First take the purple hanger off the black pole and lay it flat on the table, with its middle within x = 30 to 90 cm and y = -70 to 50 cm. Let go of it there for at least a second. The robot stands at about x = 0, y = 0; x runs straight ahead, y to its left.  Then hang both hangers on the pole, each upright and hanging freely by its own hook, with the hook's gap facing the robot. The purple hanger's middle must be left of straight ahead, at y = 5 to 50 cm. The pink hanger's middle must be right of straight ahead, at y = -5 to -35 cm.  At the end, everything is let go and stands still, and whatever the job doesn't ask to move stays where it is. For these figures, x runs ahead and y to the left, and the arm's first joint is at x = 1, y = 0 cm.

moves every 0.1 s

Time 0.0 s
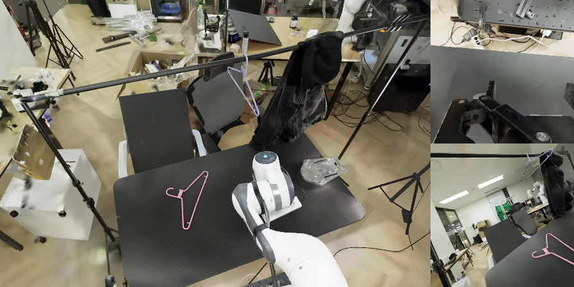C549 R553754368515598488408509461088e558672258

R495494509505498498460
R491487519510496497460
R484478532517494494460
R481470541522492492471
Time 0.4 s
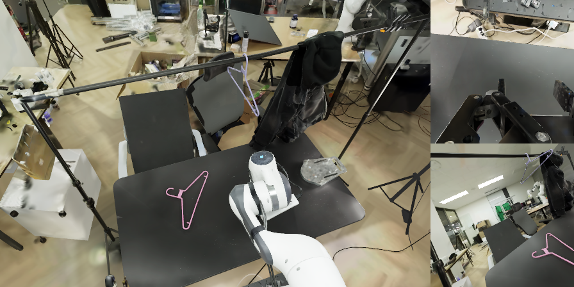C549 R550752374518598498410515458061e558672257

R478464546525492490480
R477461547526492490490
R477460547526492489500
R478460547526493489500
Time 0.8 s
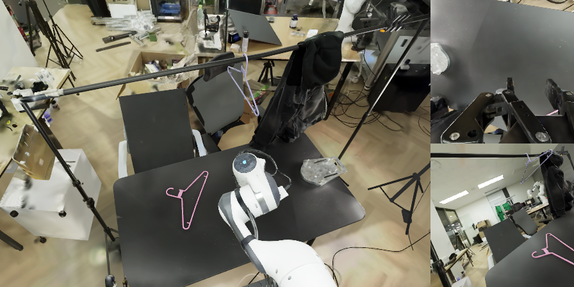C549 R544743386525595521416532456046e557673255

R478460548526493489500
R477460548526493488500
R478461549525493488500
R478463550525494487500
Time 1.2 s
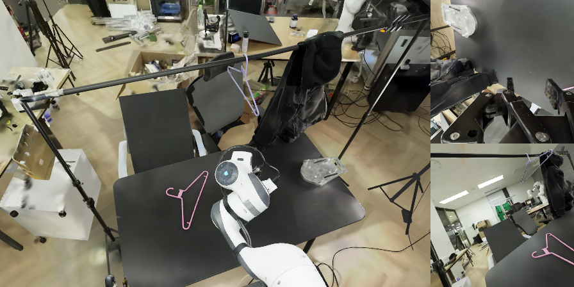C549 R536731401533580550426554461046e554672255

R479464551524494487500
R478464552524494487500
R477463553524495487500
R477463554524495487500
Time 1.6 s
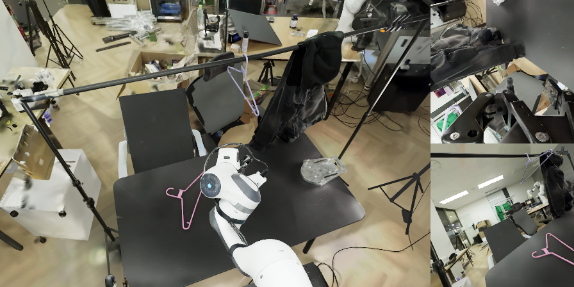C549 R530721415539560570437573472046e546671258

R475463554524495486500
R475463555523495486500
R474462555523495487500
R473462555523495487500
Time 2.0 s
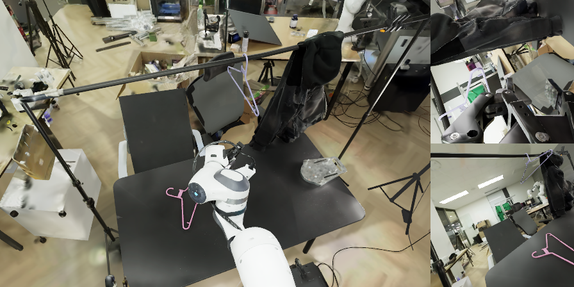C549 R523711428542535584451587489046e537669266

R472461556523496487500
R471461556524496487500
R474464551521497489500
R477468546519498491500
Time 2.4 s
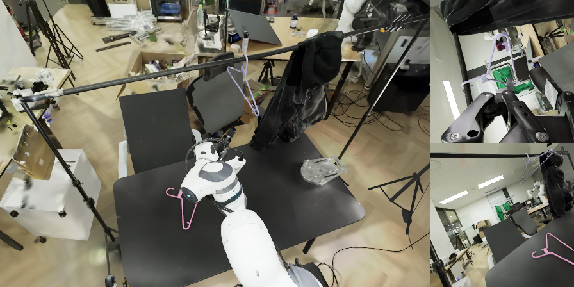C549 R516702441542509590465593507046e533667277

R484477533513499495500
R490484522508499498500
R494489513504499500500
R497490508503500500500
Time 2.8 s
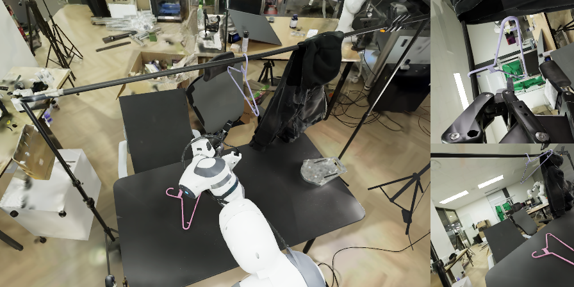C549 R514699447541503591467594512046e533666284

R497490505503500500500
R498491505503500500500
R498494504
R499497504
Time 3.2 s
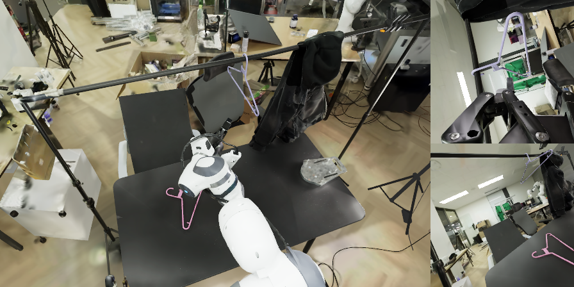C549 R513697448541500591467593514046e533666284

R500499502
hold
hold
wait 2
R504500506499504500500
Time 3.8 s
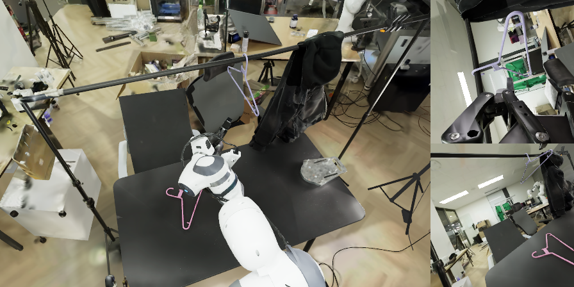C549 R513697448541500591467593515046e533666286

R508499512499508500500
R514499523498514500500
R518501533497519500500
R521502541496522499500
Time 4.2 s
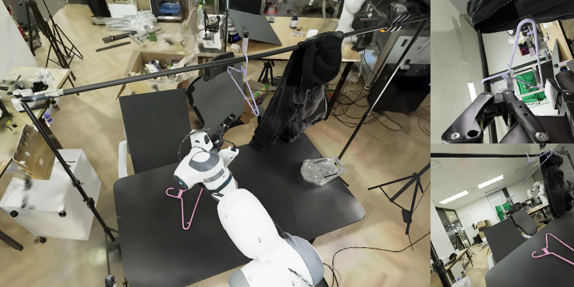C549 R518693452554495584471593523046e535666295

R522505547496523499500
R523507550497523498500
R522508552499523497500
R522509553499523498500
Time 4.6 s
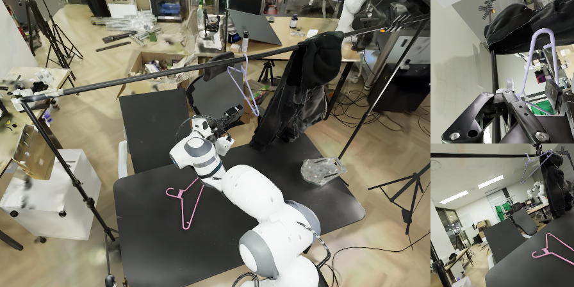C549 R526691463572490569481592534046e542670318

R522510552498524499500
R514511539496517500500
R513509534494517503500
R512504527493516504500
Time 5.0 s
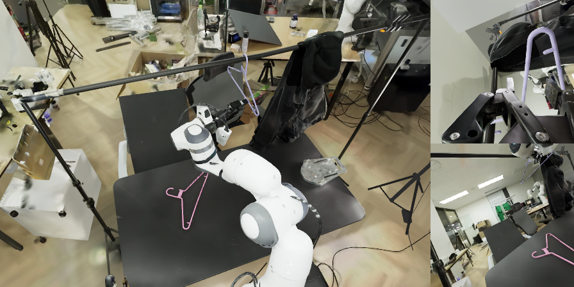C549 R534693474584491554486592538046e543681339

R510498521493514504500
R509498519493512503500
R507500516494510502500
R506500514495509502500
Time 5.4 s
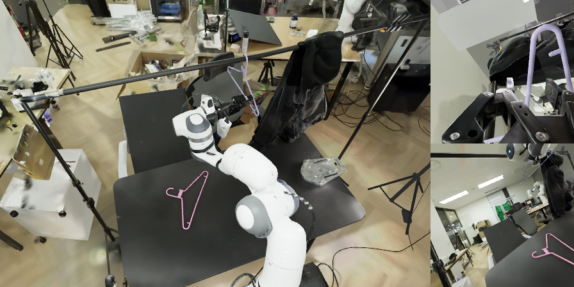C549 R540692479590496543487592538046e540689347

R502501511495507501500
R500500509495505500500
R498499507495504500500
R498498506495504500500
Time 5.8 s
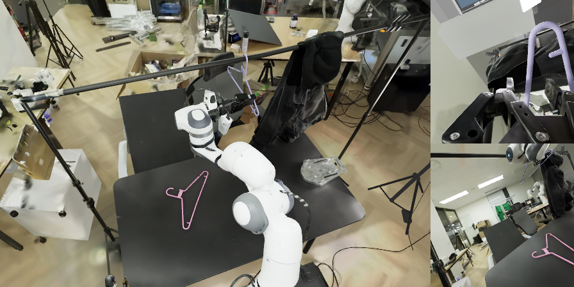C549 R543693481592498538487592537046e539693351

R499497505496503500500
R499497505496503499500
R496498504496502499500
R493498502496501498500
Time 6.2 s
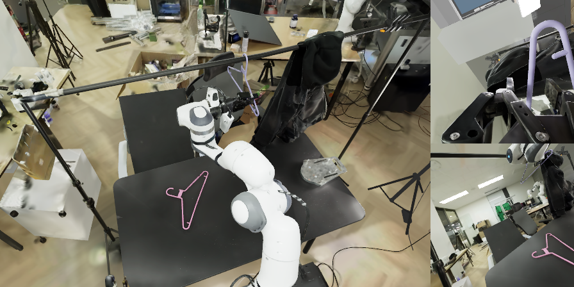C549 R546693482594500535486592538046e538696353

R490498501496500498500
R489497500496500498500
R489496500496500498500
R490496500496500498500
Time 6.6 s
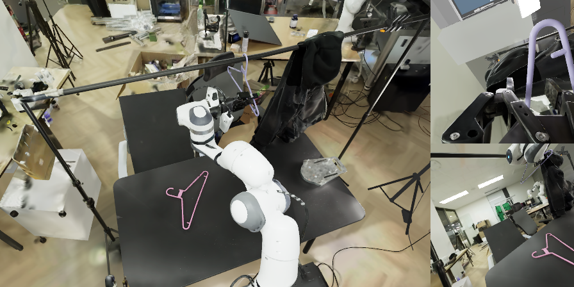C549 R545693483594500535487592537046e537696354

R491497500497500498500
R494499500
hold
hold
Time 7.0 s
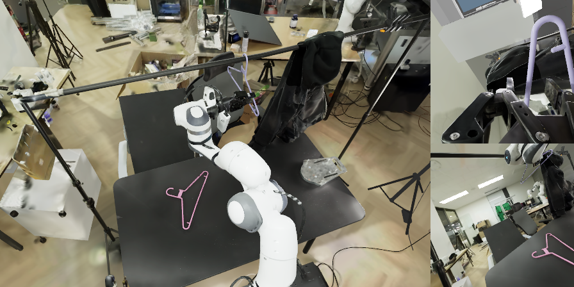C549 R542693483594499535488593534046e535697354

R503500501
R502500500
hold
hold
hold
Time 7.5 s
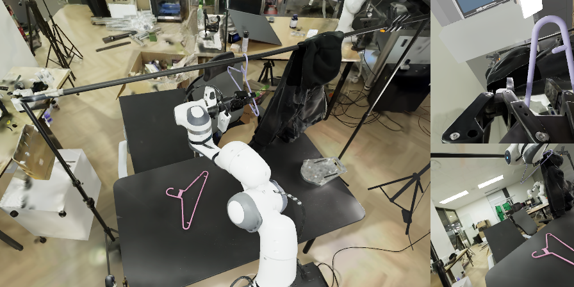C549 R543692483594499534489593535046e535697354

R500500500500499500460
R500501500500499500460
R500501500500499500460
R500501499500499500467
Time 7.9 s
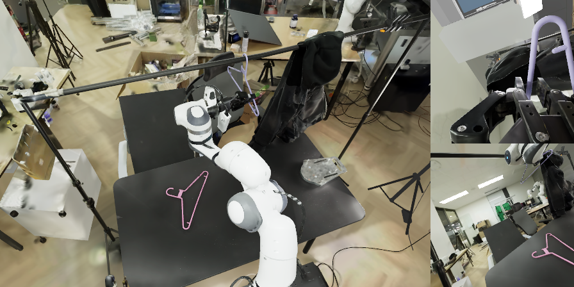C549 R543692483594499534489593535019e535697354

R500501499500499500476
R500501499500499500486
R500501499500499500494
R501501499500499501494
R500493499500499501494
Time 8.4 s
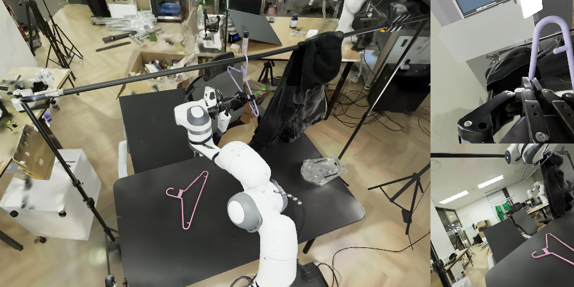C549 R543693483594499534489593534007e535697354

R500486500
R500479500
R500474501
R503474495
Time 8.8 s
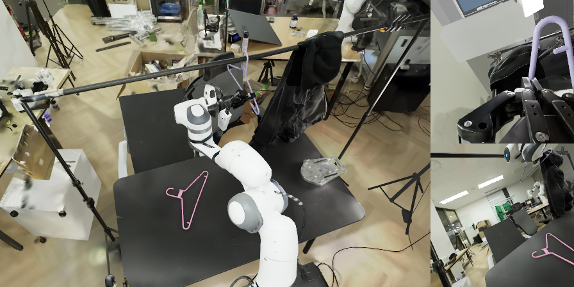C549 R543688482594499535488593535007e535696353

R505477488
R508483480
R510488473
R511492466
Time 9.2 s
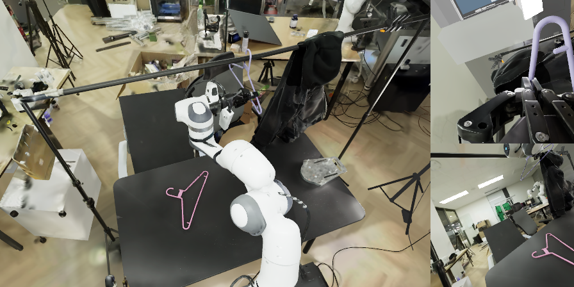C549 R545685478594501534487593534007e537692350

R512494462
R513503458
R514511456500499498494
R513514461
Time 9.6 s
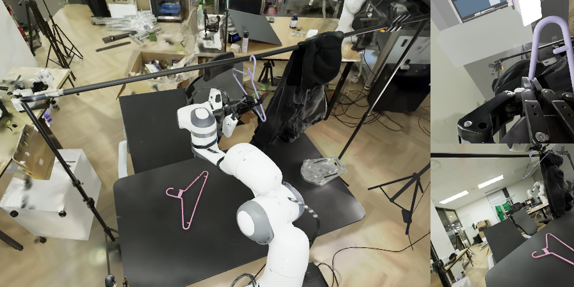C549 R549687466594502533486594532007e542682339

R515521466498498502494
R517526471496498505494
R519530473494498508494
R515520480496498506494
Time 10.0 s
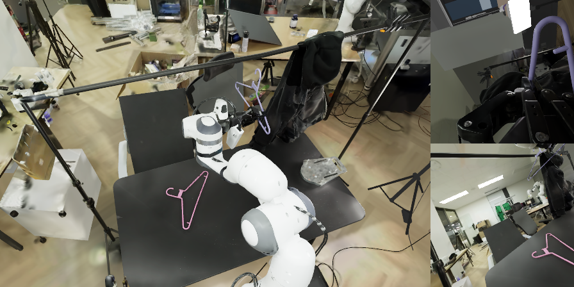C549 R553696459594509533482595526007e544676331

R515521481496498506494
R514524482495498508494
R516530481493498510494
R513521485496498508494
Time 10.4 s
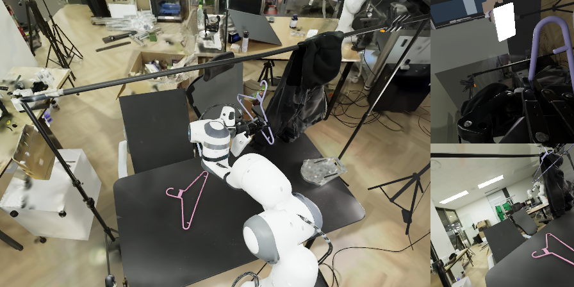C549 R558706454592520533473595519007e545672325

R514521486495497508494
R514523486494497509494
R516528485492496510494
R514519488494497507494
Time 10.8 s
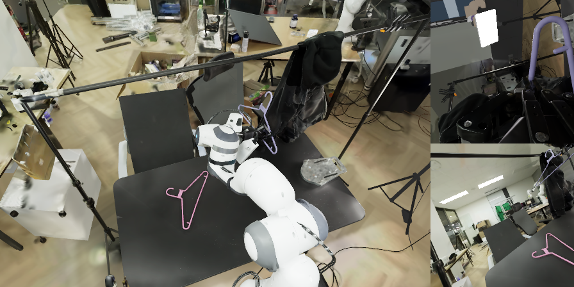C549 R564718449589533532462592510007e546669318

R515519489494496507494
R515522489493496508494
R517527489491495510494
R514518491493496508494
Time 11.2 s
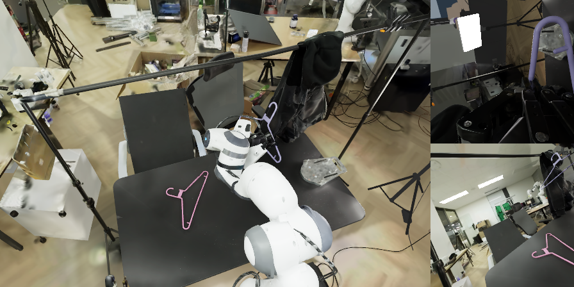C549 R569729445585544530454589502007e546668313

R514518492493495508494
R514521493493495509494
R516526493492494510494
R513518495494495508494
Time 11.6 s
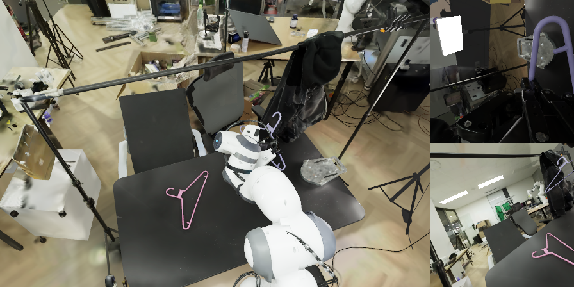C549 R574738442580553528446584494007e546667311

R514520497494494508494
R514522497493494509494
R516527497492493511494
R513519499494494509494
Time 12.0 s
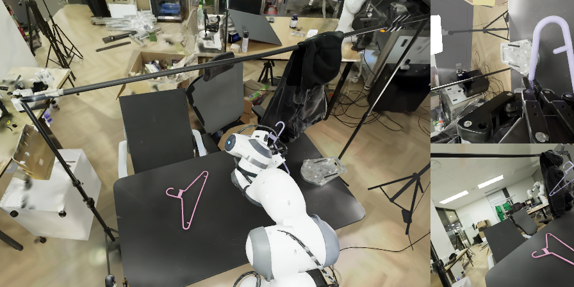C549 R580750438572564525437577485007e547667309

R514520501494494509494
R513522502494493510494
R515527502493492511494
R512521504495493509494
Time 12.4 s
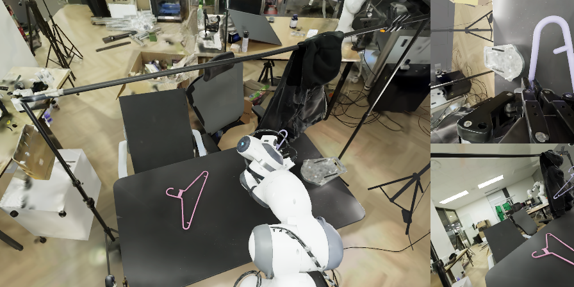C549 R586759436564573523431568477007e549667310

R514523506494493509494
R514528509494493510494
R516533510493492512494
R513527512495493510494
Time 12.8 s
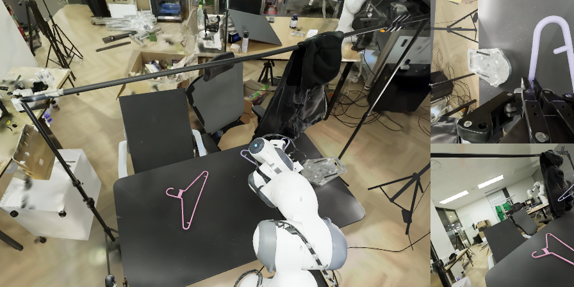C549 R591768434556581520425559469007e552667312

R514528514495492511494
R515530515494492511494
R517534516494491512494
R514527517495492510494
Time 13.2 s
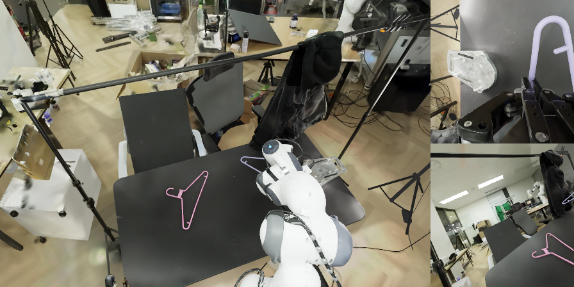C549 R596778433547587517422550463006e557669315

R516528520496492510494
R517529523496492511494
R520533525495491513494
R518526525496492510494
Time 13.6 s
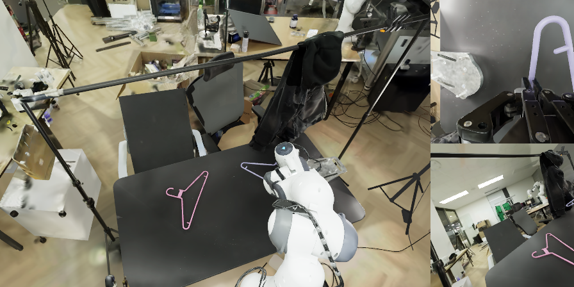C549 R600788432536592513419538456006e562671320

R520529527497492510494
R520531529497491511494
R522535529496491513494
R519528529498492510494
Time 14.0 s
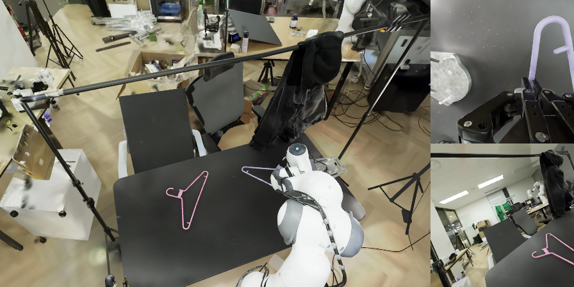C549 R607799433524597509418525449006e571677327

R521530530498492511494
R520532531498491511494
R522536532497491513494
R518529529497492510494
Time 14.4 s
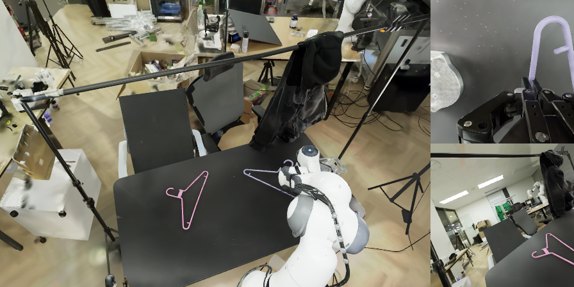C549 R613809436513599507419514444006e580683332

R517533528497493510494
R515536527497493509494
R515540527497493510494
R513545525498494508494
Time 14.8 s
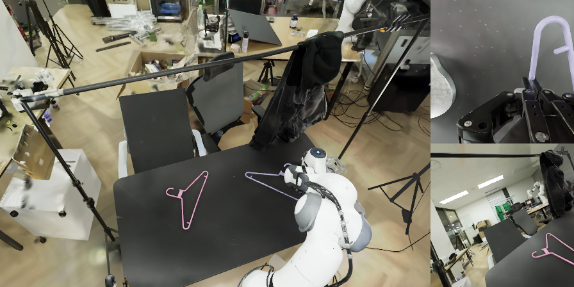C549 R617820438504600504421506440006e588692338

R512547524499495507494
R509545522499496506494
R507540520500496504494
R506534519500497502494
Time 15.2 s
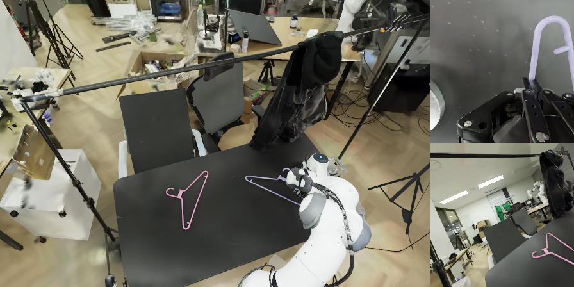C549 R618833440498600502422499438006e594701342

R506528518501497500494
R506522518501497499494
R507519518502497498494
R507516518502497498494
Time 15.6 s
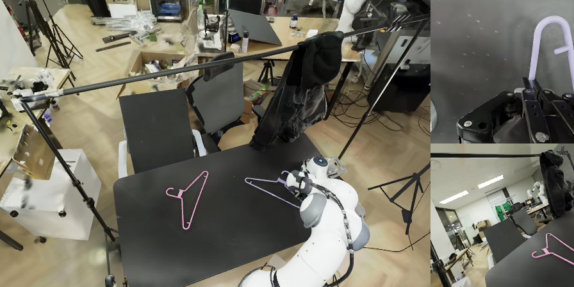C549 R618838440496600502421498438006e596706344

R507514517502497497494
R507513516501497497494
R507512516501497497494
R507511516501496497494
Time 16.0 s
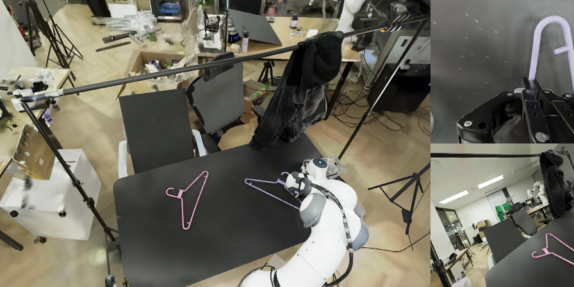C549 R618842440495600502421497438006e596708345

R507511516501496497494
R507509516502497497494
R507507516502497497494
R507505516502497497494
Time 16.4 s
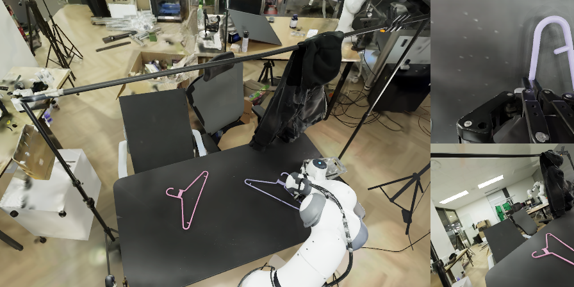C549 R618843440495600502421497438006e596709346

R507504515501497497494
R507504515501497496494
R507504515501497497494
R506504514501497497494
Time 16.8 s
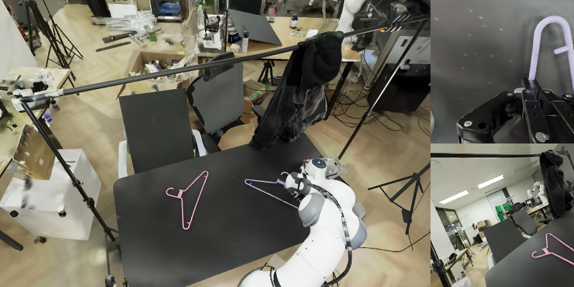C549 R619844442497600502422499437006e596710347

R504503510501498498494
R504502505
R503500502
R502499500
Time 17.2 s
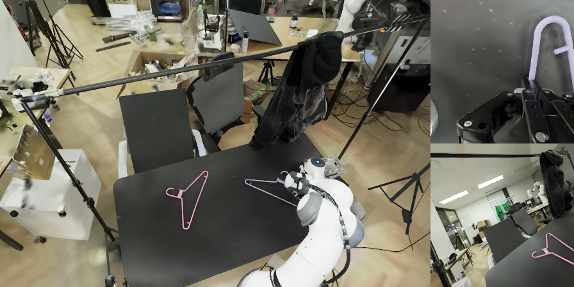C549 R620845444498600503423500436006e595712348

R501498499
R499498498
R499499498
R499499498
R499499498
R499499498
R499499498
R499499498
R499499498500500500540
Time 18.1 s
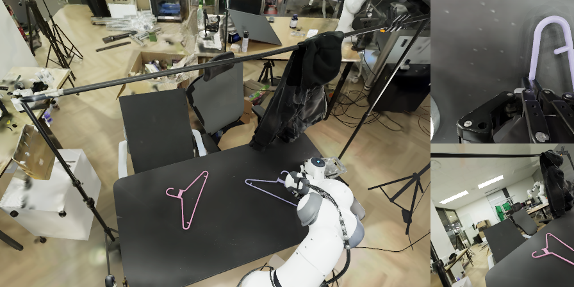C549 R620845445498600503423500436007e595712348

R499498498500500500540
R499498498500500500538
R499498498500500500529
R499486497500500500520
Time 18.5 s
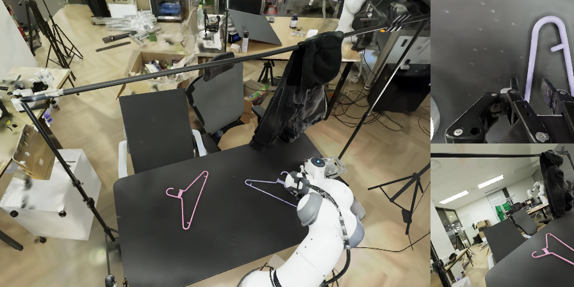C549 R620845445498600503423501436041e595712348

R499474497500500500510
R494463499499507500500
R488457500499513501500
R480465501498521502500
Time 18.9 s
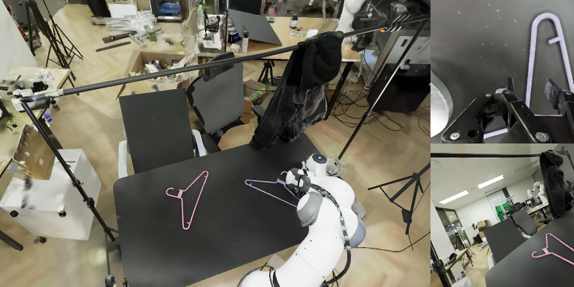C549 R621836447499600505419503441046e594708347

R475476502497526502500
R472486503496528502500
R473492504496530502500
R476494504496530502500
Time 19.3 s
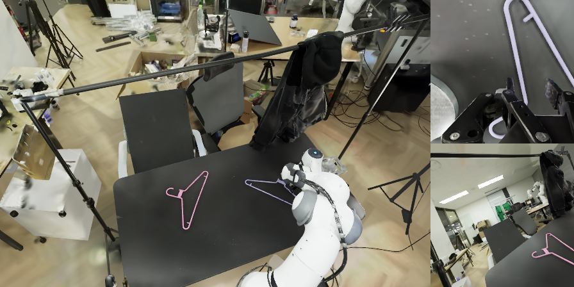C549 R613831449499600505407501463046e589704348

R478493505496531501500
R479492506496531501500
R479490507496531501500
R479490508497530501500
